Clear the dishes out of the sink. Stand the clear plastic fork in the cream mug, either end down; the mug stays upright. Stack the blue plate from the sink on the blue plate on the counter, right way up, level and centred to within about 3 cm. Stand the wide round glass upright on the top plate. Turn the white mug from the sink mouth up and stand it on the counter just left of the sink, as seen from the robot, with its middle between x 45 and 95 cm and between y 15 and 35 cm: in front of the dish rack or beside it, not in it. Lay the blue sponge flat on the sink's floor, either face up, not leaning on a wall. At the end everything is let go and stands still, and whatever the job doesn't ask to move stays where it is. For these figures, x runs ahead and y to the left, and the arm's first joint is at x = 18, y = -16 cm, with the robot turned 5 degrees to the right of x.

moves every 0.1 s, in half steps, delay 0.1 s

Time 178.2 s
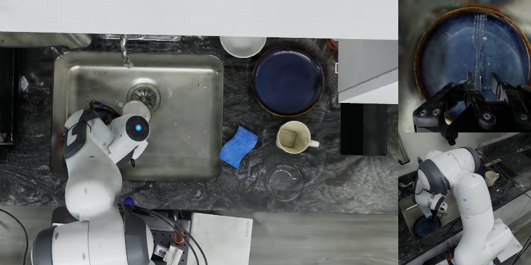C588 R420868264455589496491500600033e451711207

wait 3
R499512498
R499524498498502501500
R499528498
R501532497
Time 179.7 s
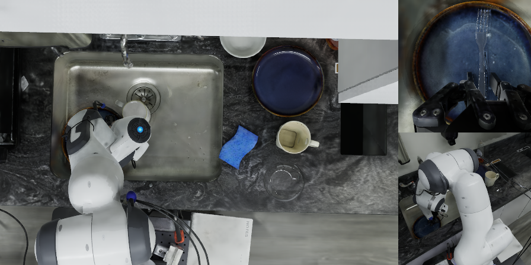C588 R420873262455589496492500600033e451714209

R500520506500500500466
R500518506500500500466
R500516506500500500469
R500514506500500500478
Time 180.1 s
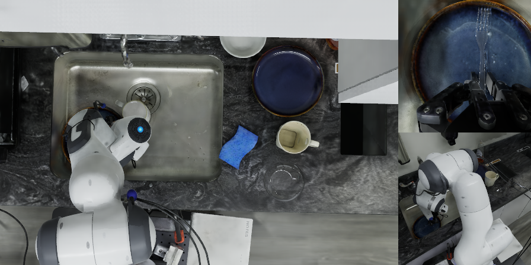C588 R420873262455589496491500600012e451715210

R500514506500500500488
R499514504500500500489
R501514504500500500490
R503512501500500500490
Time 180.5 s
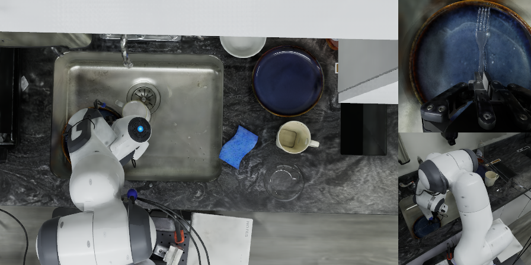C588 R420874263454589496492500600010e452715210

R502512499
R502512499
R502512499
R502512499
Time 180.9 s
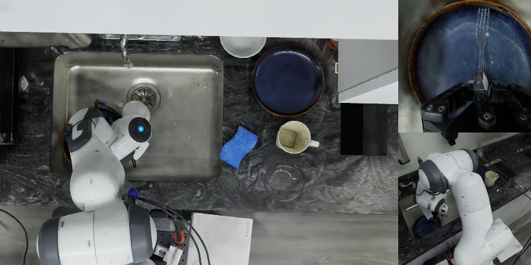C588 R420874264454589497492499600010e452714210

R502494499
R502476499
R510454499502498499490
R516432499506496500490
R537398496516488503490
R557372487525478504490
R575350479532472508490
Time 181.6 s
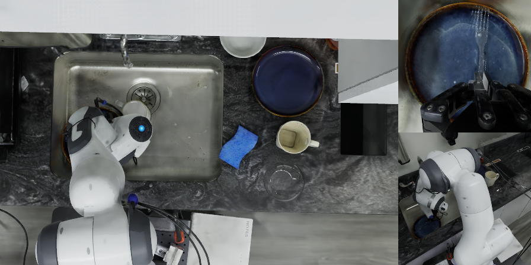C588 R423866267454589502488492599010e453710204

R588334472539468508490
R597332469541464507490
R601334468542462505490
R607344466540460501490
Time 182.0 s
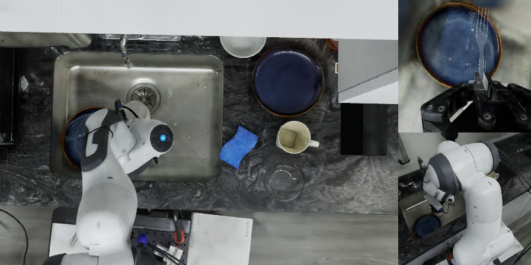C588 R437846269450586513474471592010e456700189

R611356465541456497490
R614366463537454492490
R617376465537454490490
R618382468533454487490
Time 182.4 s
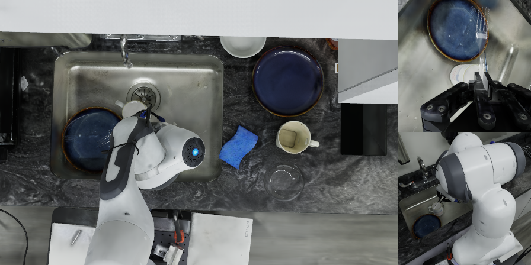C588 R456827269450584521455453576010e457694174

R619386472533454485490
R622390480532454483490
R625392483530452482490
R628398484529452480490
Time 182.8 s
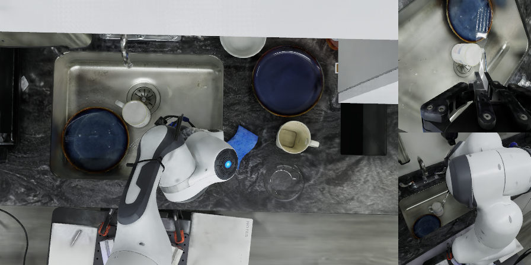C588 R476812269452584527436446555010e458692165

R631400487527452480490
R631404487526452478490
R632406489526450478490
R634410491526450476490
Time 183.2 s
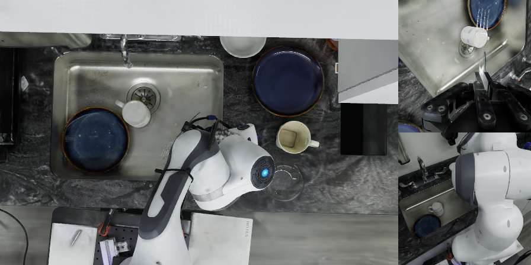C588 R497798269456584531420447529010e460692162

R637416494526450476490
R638424496526450476490
R640428497526450476490
R641434499528450476490
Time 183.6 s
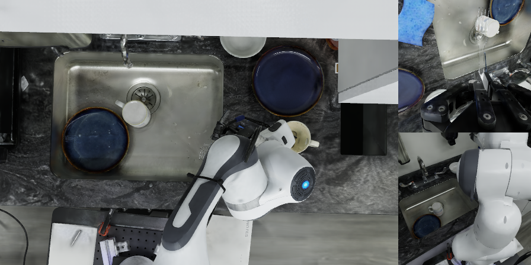C588 R518785270460584537410456501010e464693164

R642436501528450476490
R639442504534450476490
R634446510541450478490
R623464515551454483490
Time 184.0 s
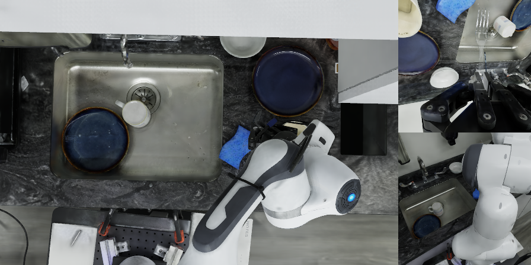C588 R539776270462582544408472473010e471695169

R613478517558456485490
R597506513557460487490
R584526512555464488490
R559564505540474493490
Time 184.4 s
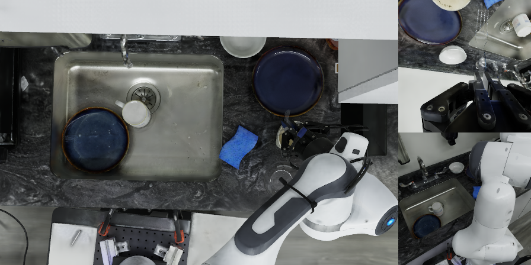C588 R555775272459569560414492450010e481699175

R537592502526482495490
R516622497513488500490
R505638496504490501490
R500628494
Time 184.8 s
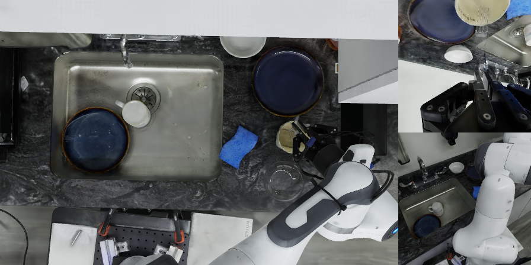C588 R561792271456563564417500444010e489705181

R498614494
R496582495
R494558496
R495526497
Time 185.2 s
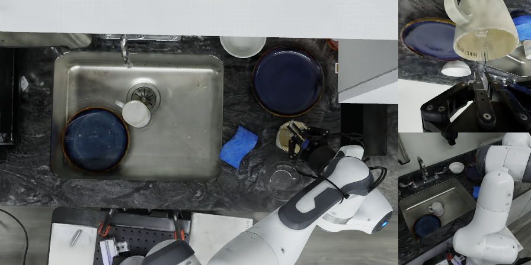C588 R562809271455563563418499443010e494711185

R493506498
R493494498
R491488499
R491488499
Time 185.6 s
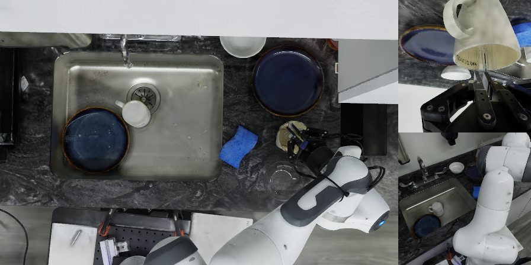C588 R562812270455563563418500442010e495712186

R491488499
R491488499
R491488499
R493490498
R492494496
R492498496
R494502496
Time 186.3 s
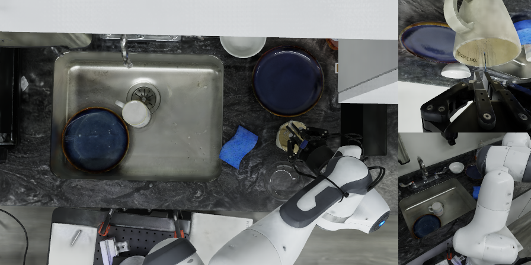C588 R562810271455563564418500442010e495711185

R497504497
hold
hold
hold
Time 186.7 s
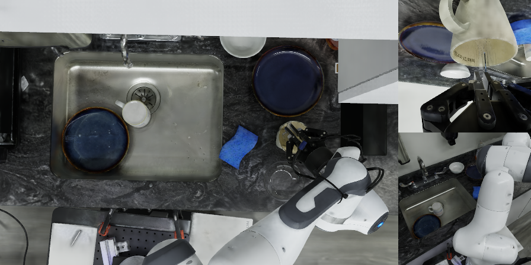C588 R561810270455563564418500443010e494711185

hold
hold
R501500502498500501522
R501500502498500501522
R500500500498500501521
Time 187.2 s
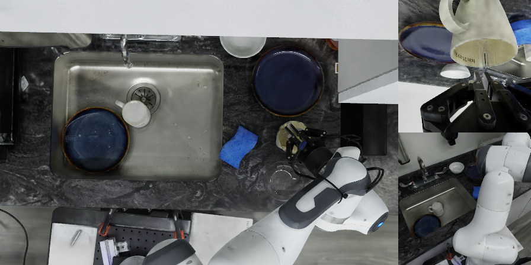C588 R561810270455563564418500443014e494711185

R502500499498500501513
hold
hold
hold
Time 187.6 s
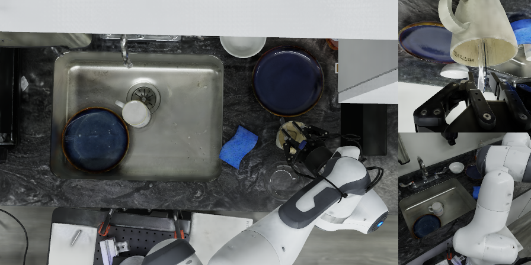C588 R561810270455563564418499443031e494711185

hold
hold
hold
hold
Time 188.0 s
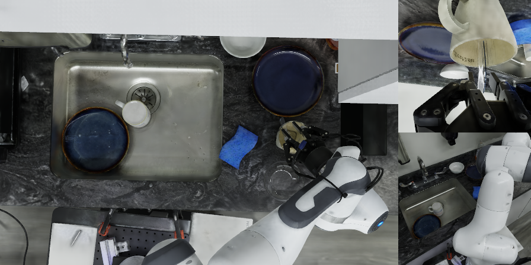C588 R561810270455563563418499443031e494710185

hold
R510482486
R518462473
R519446464494504502500
R511436458489508504500
R495432455470518506500
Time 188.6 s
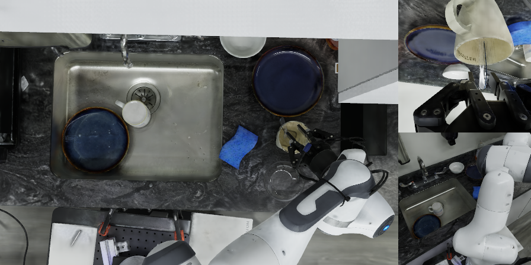C588 R565806266458566562417498445031e493709183

R480432454456526508500
R466436457446536508505
R456440458441544505505
R435462465442554505505
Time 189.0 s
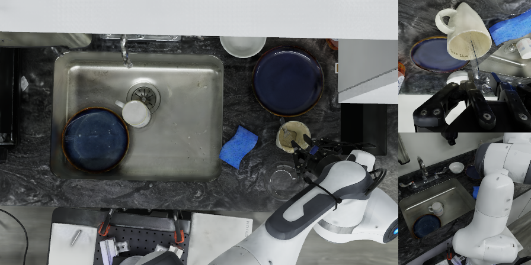C588 R565796260464579549410483460036e486703179

R417482467445560506500
R396510474453564510500
R382528476458568512500
R373544480464570512500
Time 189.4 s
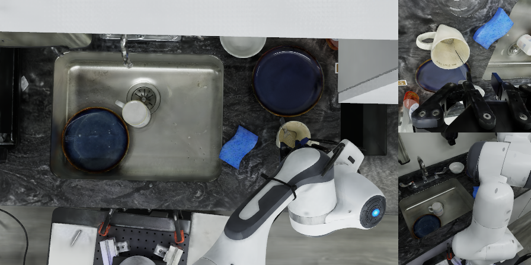C588 R554793258474590534404474496037e475697173

R368552484468570511500
R363558487472570512500
R359560489474570511500
R359564489479570511500
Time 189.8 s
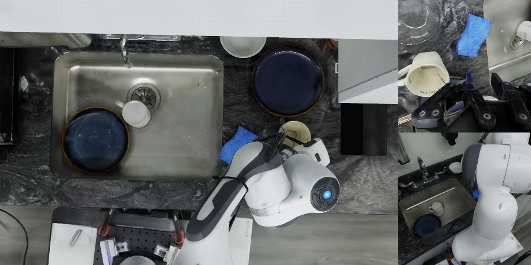C588 R539800258480594527409472530037e468694167

R360566491480570511500
R360568491482568510500
R362570492482568510500
R362572492482568510500
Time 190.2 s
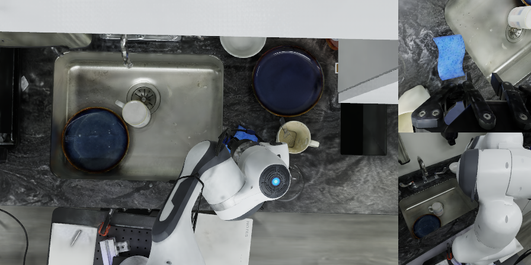C588 R517810260484596523430472566037e462692163

R365572493484568510500
R366572497484568508500
R368572498484568508500
R370572502483568506500
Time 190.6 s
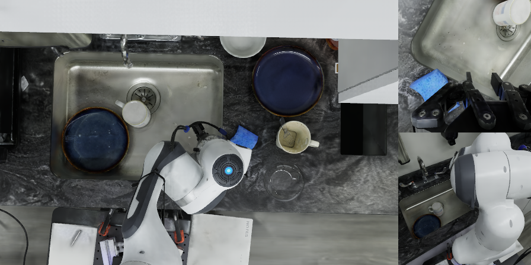C588 R497821262487597520458476587037e458692163

R373574505485568505500
R379576509484566503500
R382580513484564503500
R390580518484560501500
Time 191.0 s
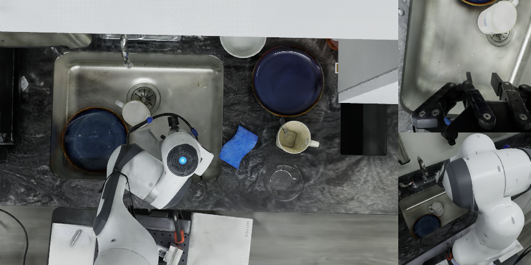C588 R477829265492598517489482598037e456692167

R398578522484556501500
R404574528483552499500
R407570536484550497500
R405568551484548495500
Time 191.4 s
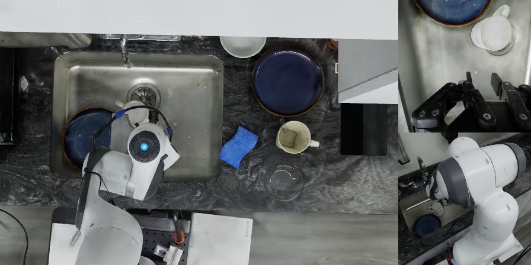C588 R462837268497599512515488598037e454694176

R403568562481548494500
R397572581477546489500
R396574592474546486500
R406572595473542484500
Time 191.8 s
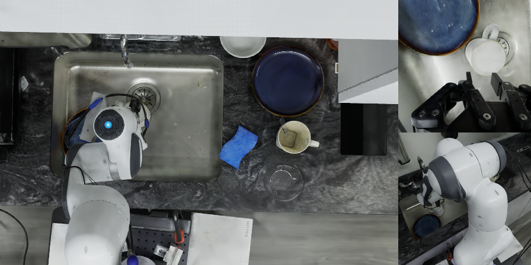C588 R445844277503600506536493593037e451700189

R418572593475538481500
R442570579480526486500
R462566568484518489500
R485554543487510492500
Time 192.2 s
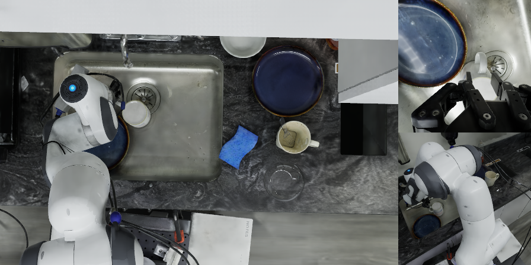C588 R432850290510600498549497587037e446708202

R501540523490506495500
R509526508492504496500
R509518497492502496500
R510514492492502496500
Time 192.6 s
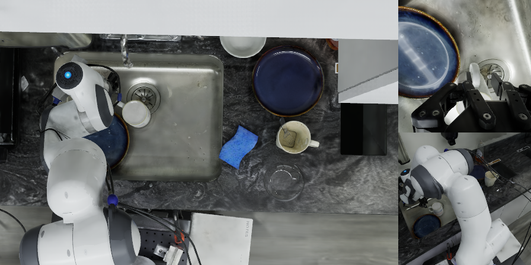C588 R431854294511599496551498586037e444713208

R507512489490502497500
R506512492493502498500
R503510495
R501508497
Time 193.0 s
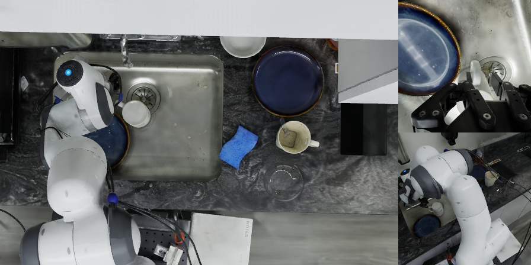C588 R432855293512599493551500586037e444713208

R499504498
hold
hold
hold
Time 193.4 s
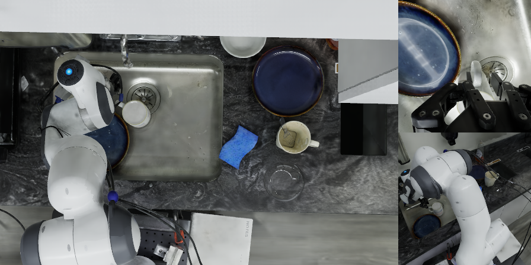C588 R432856293512599493552500586037e444714209

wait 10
R501518497
R505540496
R507554496
R507566496
